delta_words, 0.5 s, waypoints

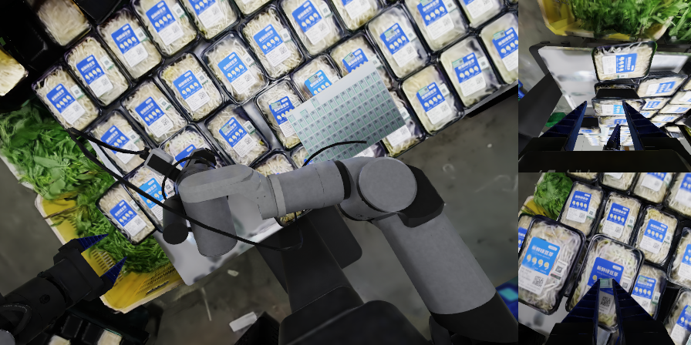R -168 660 -54, -38 90 22, 51 1 86, 24. L -353 612 -260, 23 96 17, -57 0 82, 70. Camera 828, 0 99 -12, 100 0 0

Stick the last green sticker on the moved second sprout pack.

R left 1 down 4 near 1 tipaway 0 open 20 L tipaway 0 close 1
